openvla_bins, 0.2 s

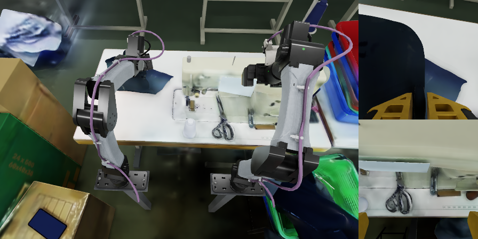R 280 -130 690, 1 4 100, 100 3 -2, 93. L -165 -260 932, 0 -30 96, 99 -14 -4, 9. Camera 838, 0 -50 -86

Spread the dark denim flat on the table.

128 128 128 128 128 128 255 127 132 125 133 128 128 1
